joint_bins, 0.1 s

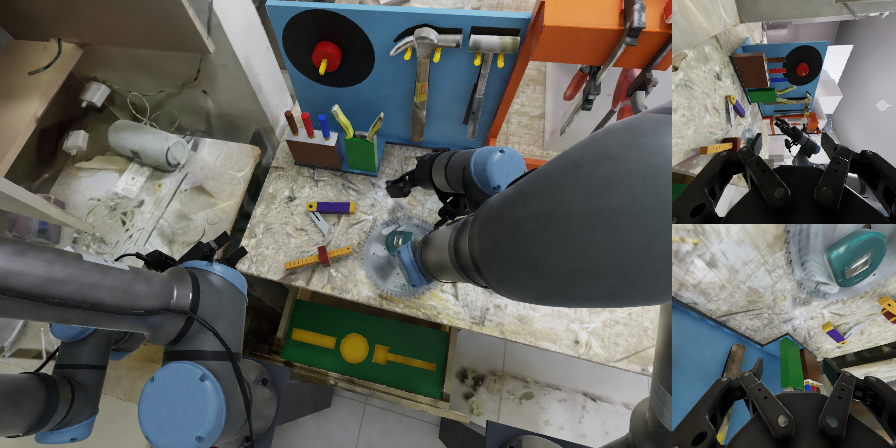R joints -54 -127 -125 20 102 167, 541 43 545, 36 53 -77, -80 60 4, 88. L joints 14 -117 -149 -94 50 92, 290 343 607, 81 -59 1, -3 -2 100, 88. Camera 97 -13 1296, 35 22 -91, 23 -96 -14

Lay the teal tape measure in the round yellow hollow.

137 135 131 96 114 117 255 128 128 128 128 128 128 255
